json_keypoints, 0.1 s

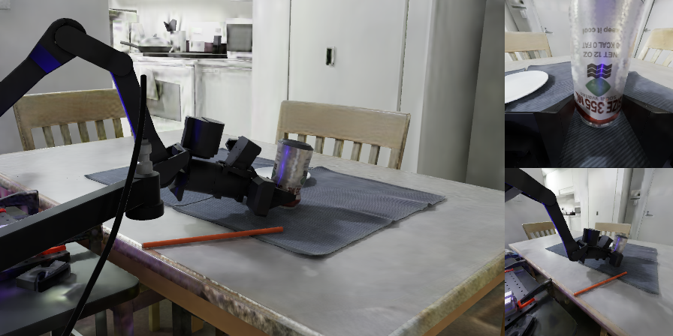R 520 -255 33, 87 -42 -25, -44 -90 0, 62. Camera -193 -878 318, 69 68 -25, 70 -71 1
{"arm": {"points": [415.5, -204.3, 63.2, 538.0, -217.7, 32.7, 502.1, -292.0, 32.8]}}

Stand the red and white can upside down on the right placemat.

{"arm": {"points": [413.3, -203.4, 59.0, 534.5, -217.7, 25.8, 499.7, -289.6, 25.8]}}
